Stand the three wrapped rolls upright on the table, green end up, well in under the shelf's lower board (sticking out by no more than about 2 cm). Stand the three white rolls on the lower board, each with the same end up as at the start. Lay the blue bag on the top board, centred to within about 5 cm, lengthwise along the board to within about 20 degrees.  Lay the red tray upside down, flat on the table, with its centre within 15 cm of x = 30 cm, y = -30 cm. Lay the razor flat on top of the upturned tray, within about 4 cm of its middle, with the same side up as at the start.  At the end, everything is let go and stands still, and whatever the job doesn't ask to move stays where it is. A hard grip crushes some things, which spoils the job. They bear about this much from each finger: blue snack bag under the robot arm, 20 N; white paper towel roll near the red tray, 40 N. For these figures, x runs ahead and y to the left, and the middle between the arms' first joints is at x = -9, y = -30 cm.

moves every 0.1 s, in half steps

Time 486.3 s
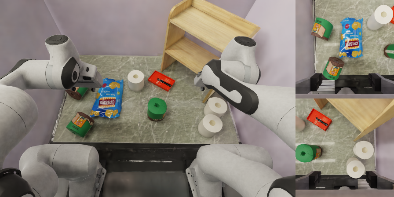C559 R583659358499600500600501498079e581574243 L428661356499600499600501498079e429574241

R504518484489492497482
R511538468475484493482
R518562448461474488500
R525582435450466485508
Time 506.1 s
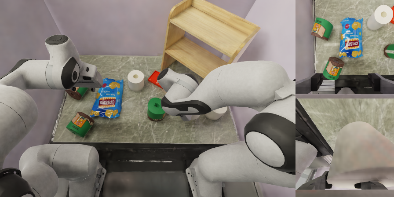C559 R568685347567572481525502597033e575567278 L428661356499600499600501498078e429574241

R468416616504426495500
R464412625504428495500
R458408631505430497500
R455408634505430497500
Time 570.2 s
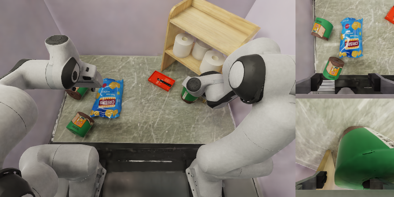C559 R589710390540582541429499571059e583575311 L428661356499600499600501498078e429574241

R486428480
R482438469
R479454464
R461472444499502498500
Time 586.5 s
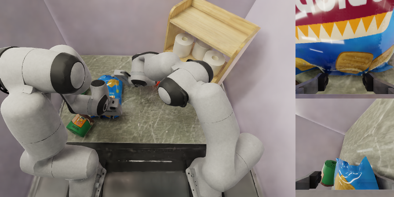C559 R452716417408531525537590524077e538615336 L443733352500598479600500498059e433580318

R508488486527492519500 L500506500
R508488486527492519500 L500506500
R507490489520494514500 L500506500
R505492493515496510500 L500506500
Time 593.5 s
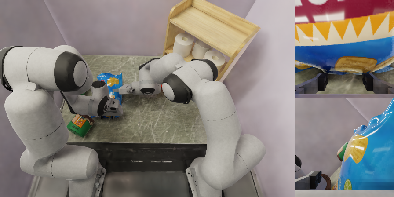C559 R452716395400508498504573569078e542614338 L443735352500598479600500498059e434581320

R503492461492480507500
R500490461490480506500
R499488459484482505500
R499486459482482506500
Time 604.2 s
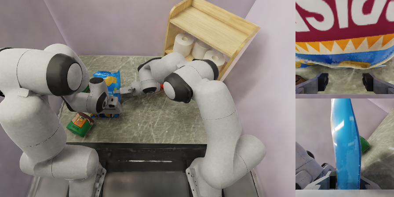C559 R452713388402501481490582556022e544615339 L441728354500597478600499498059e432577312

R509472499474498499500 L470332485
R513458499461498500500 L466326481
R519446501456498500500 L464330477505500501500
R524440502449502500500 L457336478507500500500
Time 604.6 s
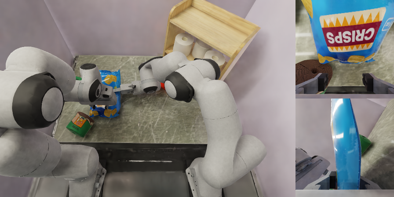C559 R453709388402497480489591541022e545614340 L437704356500598478600500498059e430568287

R530438499445504497500 L452344477510500501500
R533438497441506497500 L442352480510500501500
R535438496440506496500 L436358481513500502500
R544436496447510496500 L431360484514502504500
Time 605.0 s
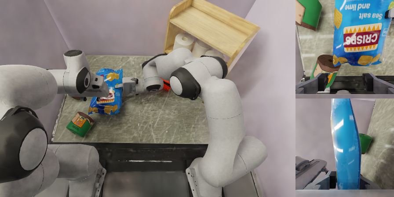C559 R457702388402493482491599514022e549609339 L430683357502599484600498499059e429568265

R549432497456516496500 L428360488513502506500
R556428497471520494500 L433370488513502506500
R562426499483526494500 L437380488510502506500
R546442499490522494500 L457420486507502505500
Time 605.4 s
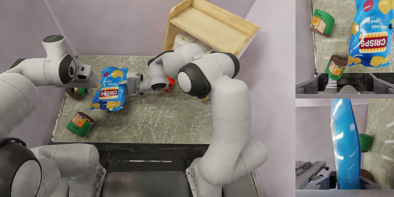C559 R464694388401493488493600502022e554601336 L421664358501600491600499499059e430571251

R530462499494518494500 L471456482
R512478500494514494500 L485484481
R502490503494512497500 L490498478496500505500
R498494508494510497500 L490500478496500505500
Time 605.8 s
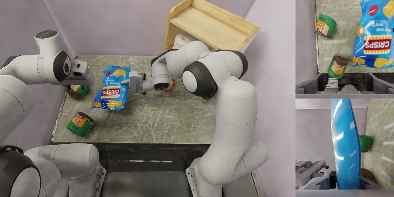C559 R467691387401495491494600501022e556596333 L420661358501600493600499498059e430572248

R498494508495510499500 L491500480496500505500
R498492508496508498500 L493498483
R499492505497506499500 L495498487
R498492501 L498496489
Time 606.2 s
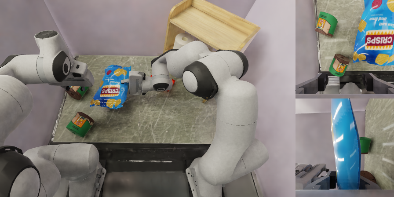C559 R467690388400495495495600500022e557595332 L418661356500600491600500498059e430572248

R499496498 L502498492
L504498495
L503500498
hold
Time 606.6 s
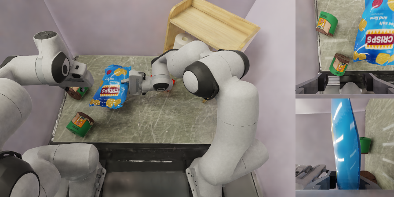C559 R467690388400495495495600499022e557595331 L418660355499600491600500498059e430572246

hold
L504502502
L502502503
hold
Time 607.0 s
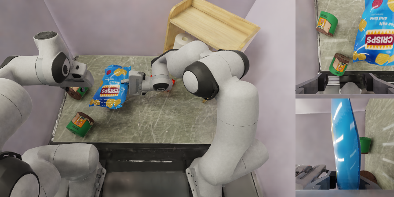C559 R467690387400495495495600499022e557595331 L418660355499600491600500499059e430572246

hold
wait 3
R504488507502482496500
R509476511502466492500
R514458517504442486500
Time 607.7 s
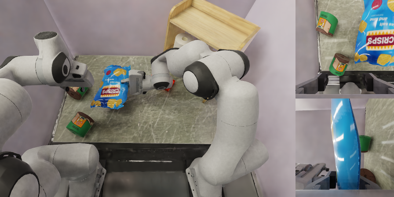C559 R467688387401497487497600499022e557595332 L418660355499600491600501499059e430572246

R517442525505428485500
R519436526506420483500
R521440525506416483500
R524450518505414481500
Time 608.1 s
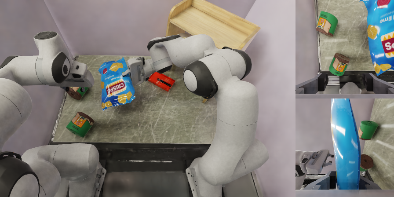C559 R470677389410504456504600503022e558595332 L418660355499600491600500499059e430572246

R527458514503414482500
R533464509503414482500
R538464506504414484500
R547460498504414484500
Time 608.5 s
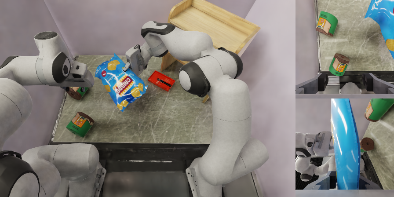C559 R475665388440512421508599508022e556603338 L418661356499600491600500499059e430572246

R552454491507414484500
R558446476508414486500
R562440467508414486500
R569434451509414488500
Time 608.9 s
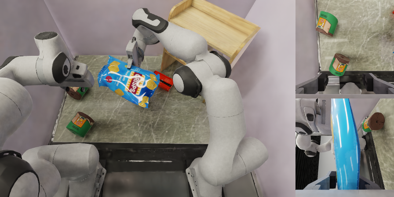C559 R482653381480515403507599514022e552611342 L418661356499600491600500499059e430572246

R574430441508414491500
R582428434509416492500
R585428432508416498500
R588428433506416499500
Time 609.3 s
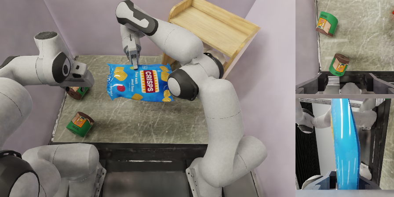C559 R493641369523519405502598520022e547611339 L418661356499600491600501499059e430572246

R589424435505418497500
R589424439502418496500
R592426440500420496500
R594434443499420494500
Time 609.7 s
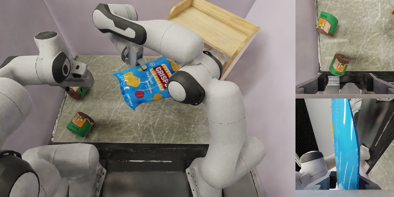C559 R503630360561522424492597522022e544601330 L418661356499600491600501499059e430572246

R598440446498420492500
R600448454497418490500
R604454461497418490500
R603462478498420492500
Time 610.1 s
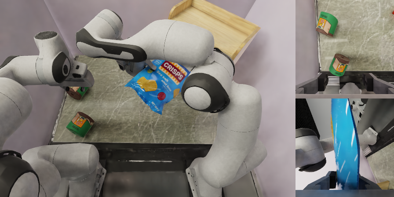C559 R512621353587521455485598515022e548587317 L418661356499600491600501499059e430572246

R603466491499420491500
R600468509500418488500
R594466522502416487500
R587466535503416485500
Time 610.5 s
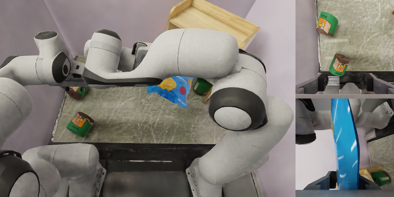C559 R522618354598521494480598508022e557575300 L418661356499600491600501499059e430572246

R581462543504416484500
R576460555506414483500
R573456562507414480500
R568454569509414479500
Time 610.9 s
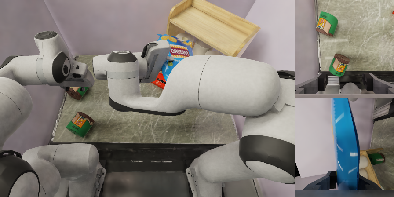C559 R529616363591520536478598501022e567568276 L418661356499600491600501499059e430572246

R565454576508416477500
R558456580508416477500
R550460582508416477500
R539466572509424479500
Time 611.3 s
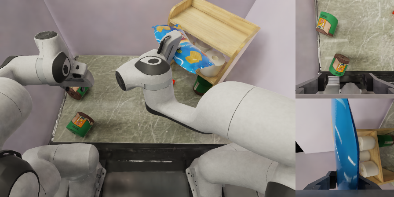C559 R536612377569515571483598497022e576569255 L418661356499600491600501499059e430572246

R532472563507434480500
R518478536506456483500
R506482515504476484500
R498482504504488484500
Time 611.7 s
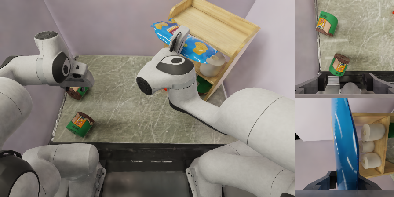C559 R540611383554512584485599495022e581571248 L418661356499600491600500499059e430572246

R493480500505492485500
R494480501505492485500
R497480502505494485500
R498484501505494488500
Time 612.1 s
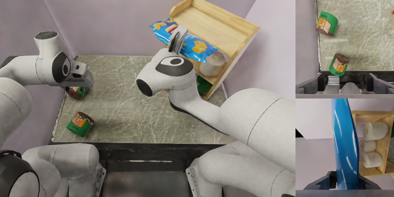C559 R538610383552509585490599496022e581571248 L418661356499600491600500499059e430572246

R500488500503496494500
R502492499
R503496498
R504498500
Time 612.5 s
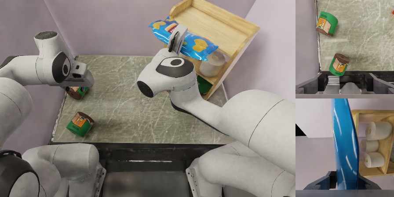C559 R538608383551507586492600497022e582572247 L418661356499600491600500499059e430572246

hold
hold
R502500503
R502500503
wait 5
R523502524500502493500
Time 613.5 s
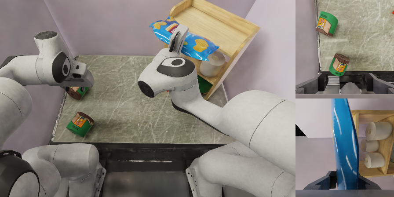C559 R539608383551507586492600497022e581572247 L418661356499600491600500499059e430572246

R546504547499502487500
R568508569500502488500
R577514580498502492500
R575520586
